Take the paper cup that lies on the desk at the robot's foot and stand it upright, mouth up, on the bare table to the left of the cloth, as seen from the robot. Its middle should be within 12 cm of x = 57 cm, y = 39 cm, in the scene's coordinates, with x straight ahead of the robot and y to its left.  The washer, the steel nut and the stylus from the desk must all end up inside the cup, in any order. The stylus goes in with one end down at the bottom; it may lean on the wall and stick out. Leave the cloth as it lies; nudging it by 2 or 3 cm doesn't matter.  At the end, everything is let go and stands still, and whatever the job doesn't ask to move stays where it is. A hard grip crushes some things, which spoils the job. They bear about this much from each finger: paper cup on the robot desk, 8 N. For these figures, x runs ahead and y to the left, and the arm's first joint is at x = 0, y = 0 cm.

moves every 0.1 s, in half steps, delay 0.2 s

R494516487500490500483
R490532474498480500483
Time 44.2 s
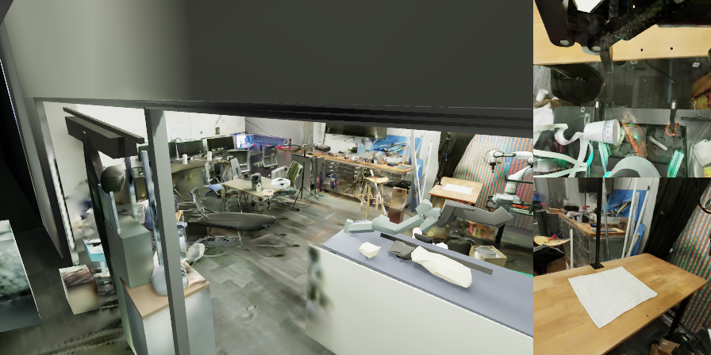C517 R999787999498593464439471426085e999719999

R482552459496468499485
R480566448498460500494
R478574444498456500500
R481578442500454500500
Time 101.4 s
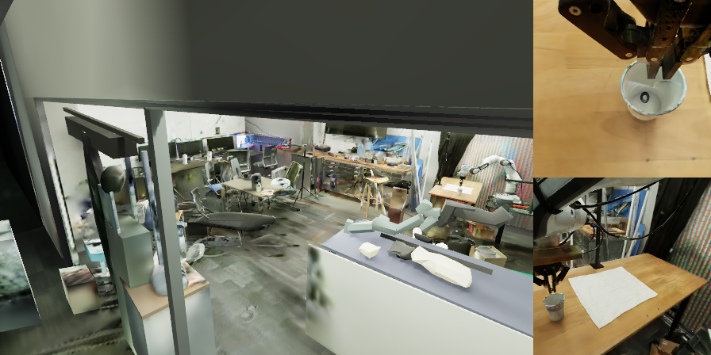C517 R999833999500600500431500427008e999727999

R504498501
R504498499
R504498499
R504498499
R504498499
R504498499
R504516499
R504534499
R504554499
R504566499
R502568498
R500560500
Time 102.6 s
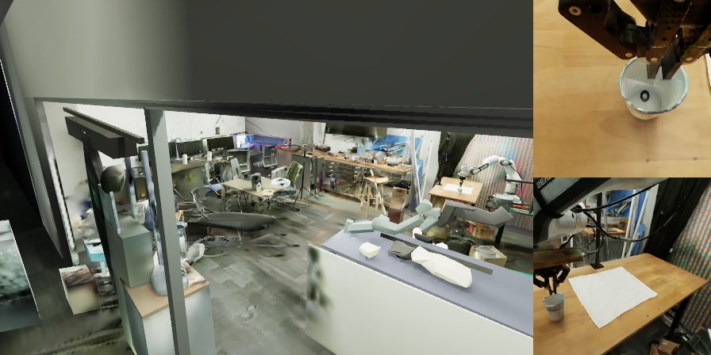C517 R999836999500600500431500427008e999728999

R498550500
R498540500
R498532500
R498528500
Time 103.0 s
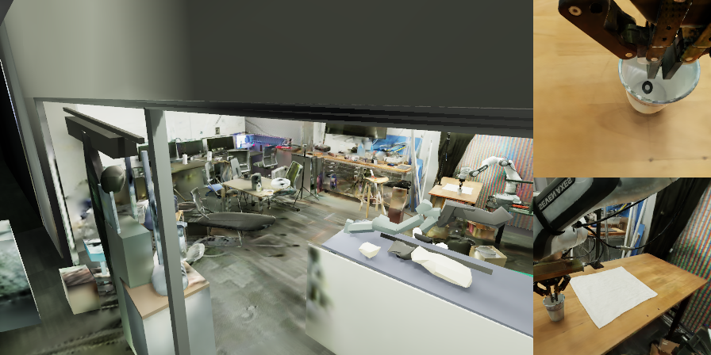C517 R999844999500600500431500427008e999730999

R498528500
R500528500
R500528500
R500522500
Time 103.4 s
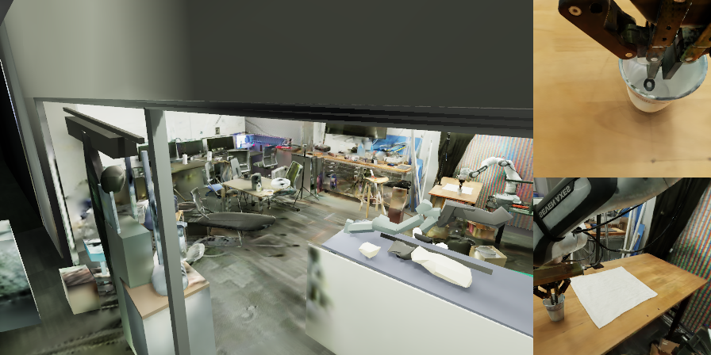C517 R999848999500600500431500427008e999731999

R500518500
R500512500
R500510500
R500510500
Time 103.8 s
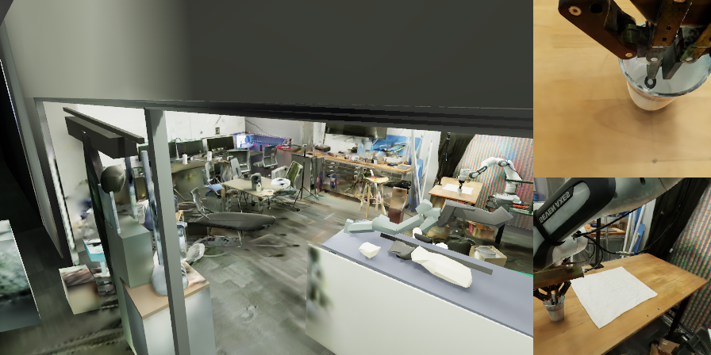C517 R999849999500600500431500427008e999732999

R500510500
R500508500
R500506500
hold
hold
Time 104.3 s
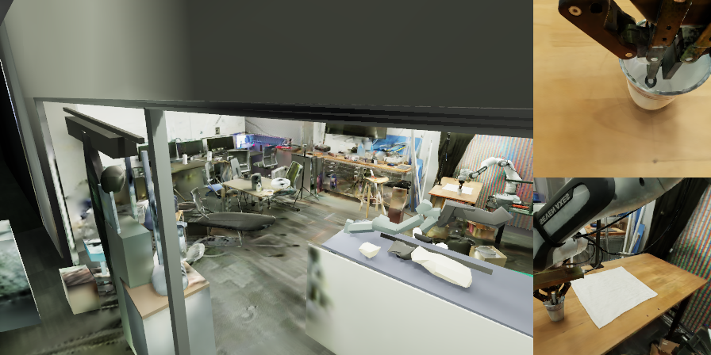C517 R999850999500600500431500427008e999732999

hold
hold
R500498500500500500514
R500498500500500500508
R500498500500500500508
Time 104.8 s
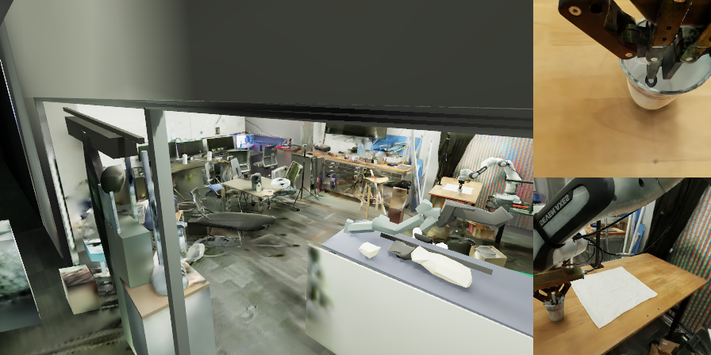C517 R999851999500600500431500427008e999732999

hold
R500484500
R500472500
R500448500
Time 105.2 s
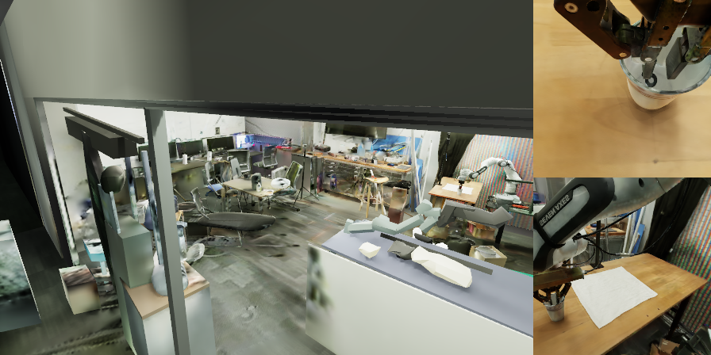C517 R999851999500600500431500427016e999732999

R500426500
R504410499
R508400499
R510402498
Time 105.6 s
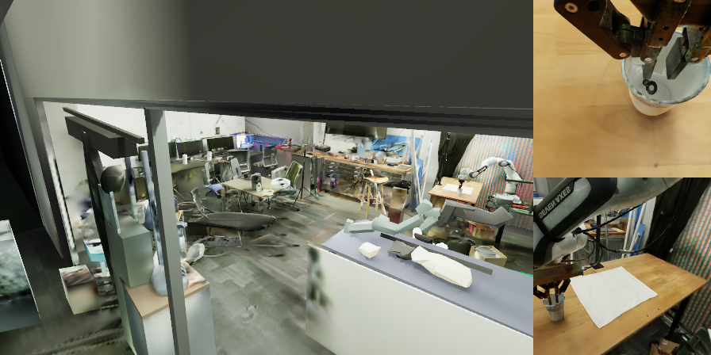C517 R999844999499600500431499427016e999730999

R510406498
R510434498
R510460498
R509482497
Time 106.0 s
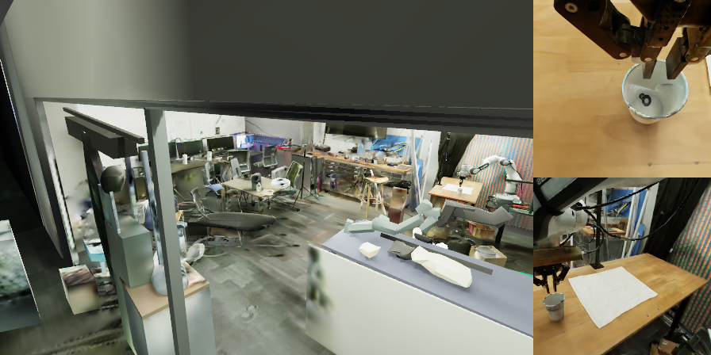C517 R999832999498600500431499427016e999727999

R509494497
R509494497
R507494497
R504494499
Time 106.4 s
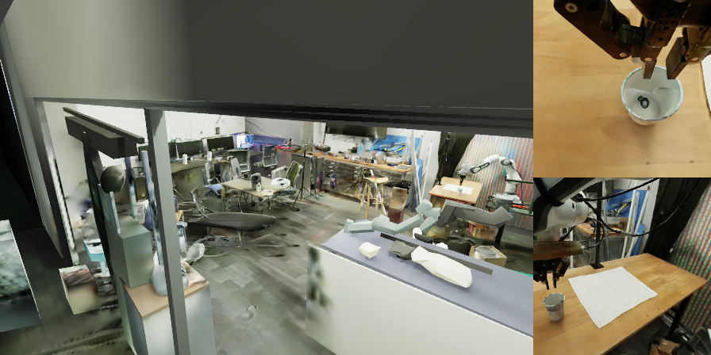C517 R999829999499600500431499427016e999726999

R502494498
R500496500
hold
hold
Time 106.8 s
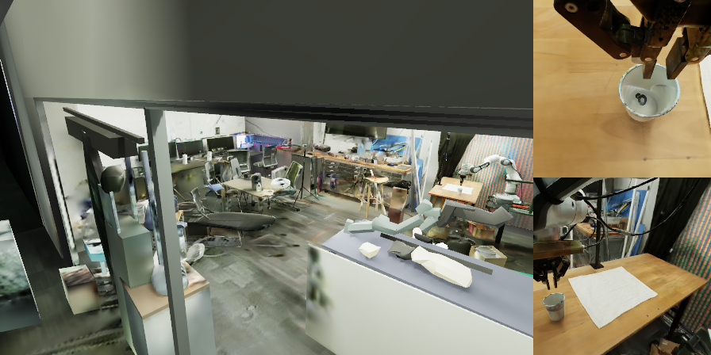C517 R999829999500600500431500427016e999726999

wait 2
R505502509e502500502
R521508536498506498500e504498511
R545518574497514495500e512496524
R579528619495522493500e523492538
R615540657491530491500e535488550
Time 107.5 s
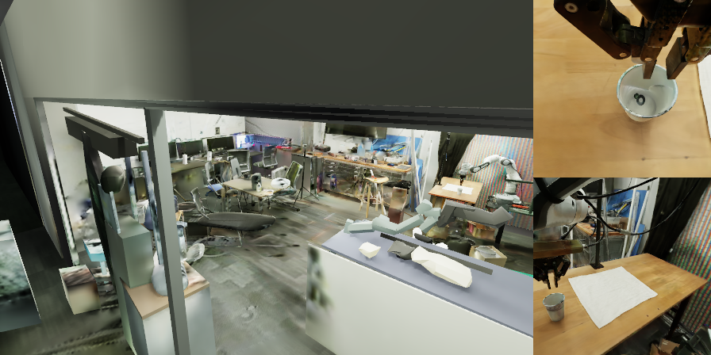C517 R999829999501600500430500428016e999726999

R656548682489536490500e550482558
R693550690485542490500e566476561
R651532626489530494500e557478539
R674532618486534496500e567474537
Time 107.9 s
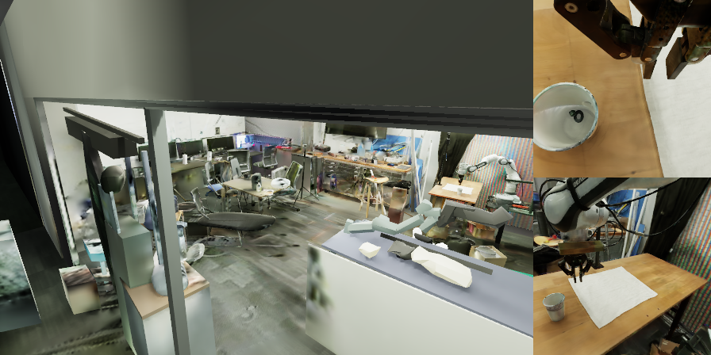C517 R999835999506600496419503441016e999726999

R705536613484540496500e578470532
R759546621481550495500e594468537
R703532586486538498500e577474524
R724534573484542500500e584472517
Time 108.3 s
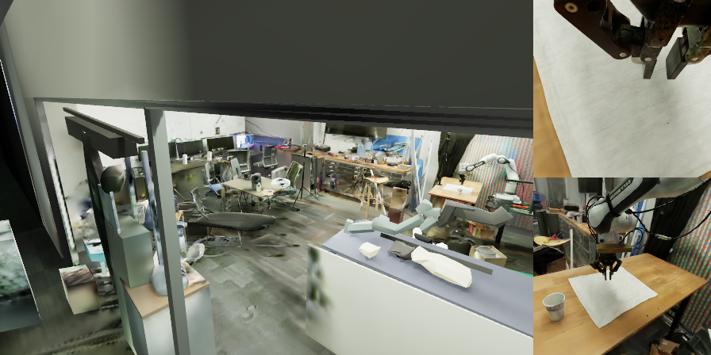C517 R999842999510599487409504459016e999724999

R739536549484548502500e590470510
R779542531482556501500e603468504
R712530514487542504500e580474496
R716528493487546506500e583474486
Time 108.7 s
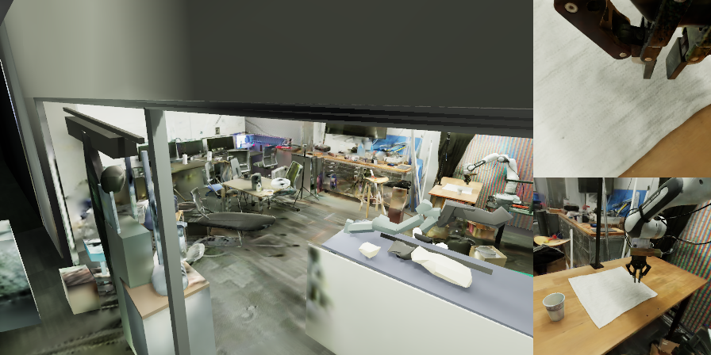C517 R999849999508596473401504487016e999721999

R711528470487550506500e582474478
R731532446487556508500e587472471
R736534427486560510500e589472463
R716530410488558510500e582474456
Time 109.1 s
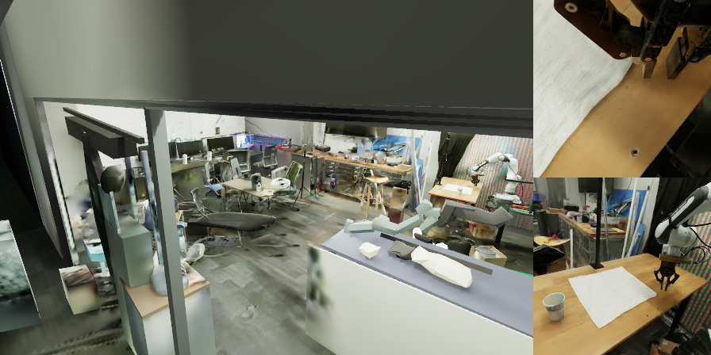C517 R999854999500593463400504509016e999719999

R684526399490556511500e570476450
R645520397495550509500e557476446
R612516404497544508500e543478446
R582510415499536506500e532480448
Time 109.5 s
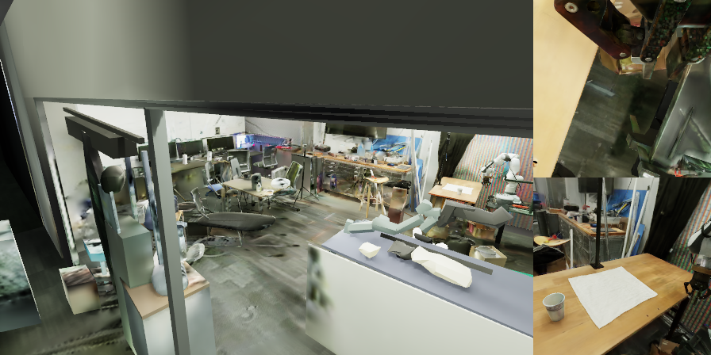C517 R999859999484588455408503539016e999717999

R555506434503528505500e521484455
R533504457506518503500e510486461
R514500476508510501500e503488470
R503498490508504499500
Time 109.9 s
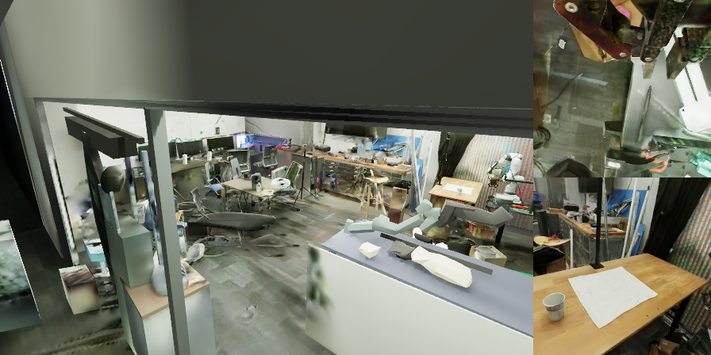C517 R999862999472585455417502555016e999715999

R500498498508502499500
R500498500508502499500
R502500500508502499500
R502500498508502499500
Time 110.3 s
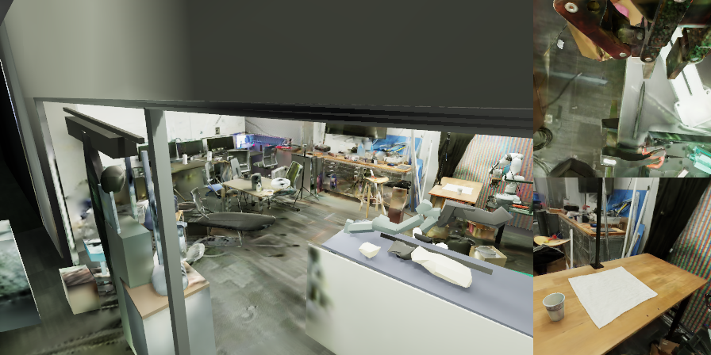C517 R999862999471585456418502557016e999715999

R502500498506502499500
R503498496
hold
hold
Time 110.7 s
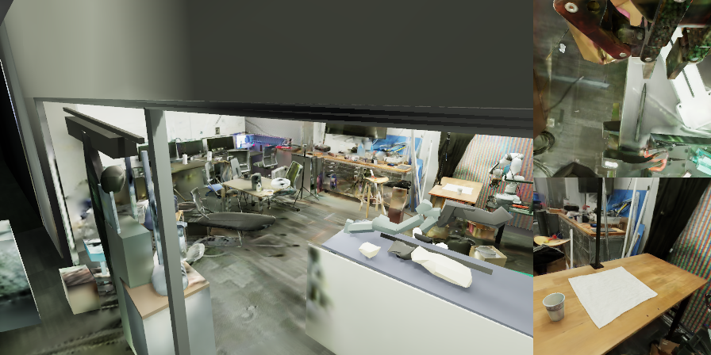C517 R999862999471586458419501558016e999714999

hold
hold
hold
hold
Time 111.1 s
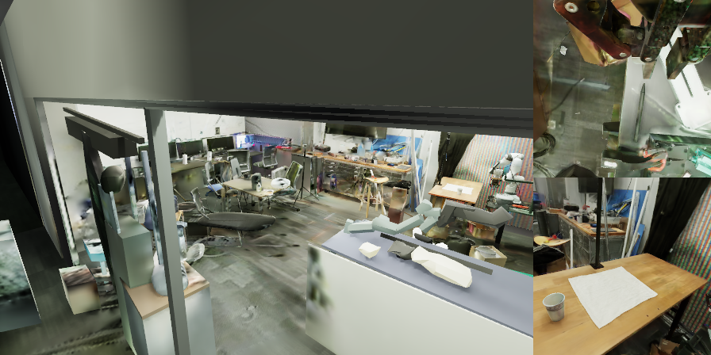C517 R999861999471587459419500558016e999714999

R495516495500500500506
R490530488500500500506
R483550479
R480564473
R477574468
R477578468
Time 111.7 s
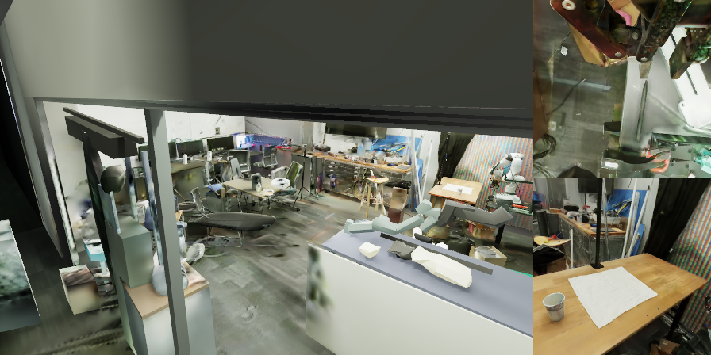C517 R999865999471587460419500559022e999714999

R483560479
R485554481
R484550485
R484546485
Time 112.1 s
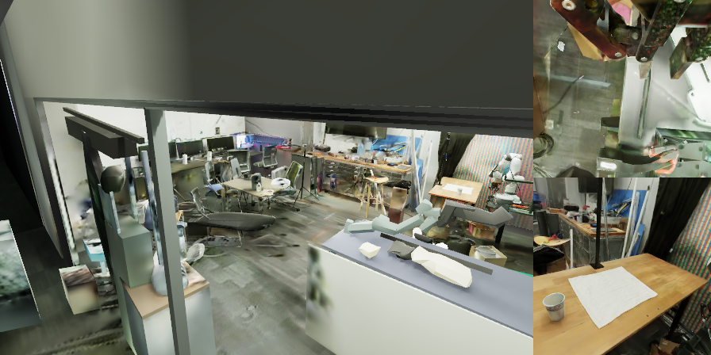C517 R999874999471587460419500559022e999716999

R484544485
R486540488
R487532490
R487528492
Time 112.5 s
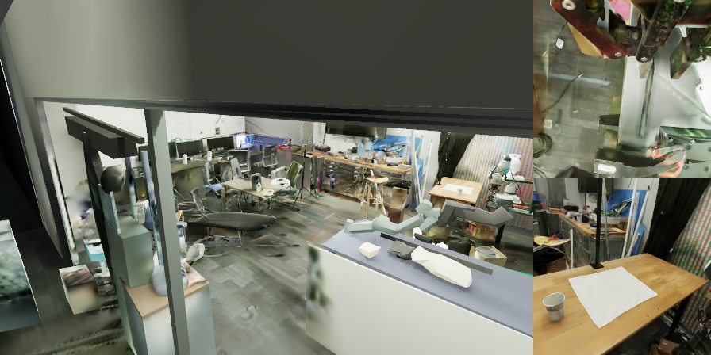C517 R999879999471587460419499559022e999718999

R487524492
R487522492
R491520493
R493520495
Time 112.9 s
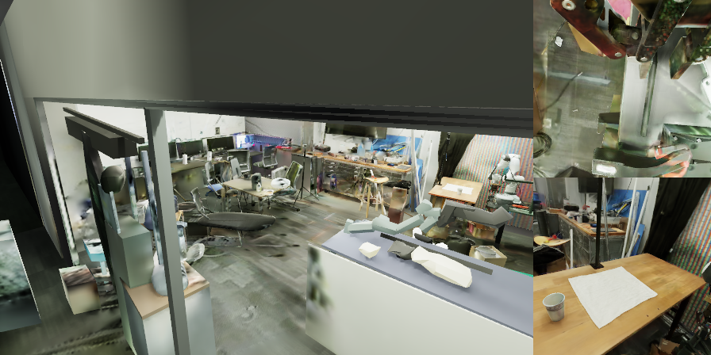C517 R999883999470587460419499559022e999720999

R494518497
R494518499
R496516499
R496514501
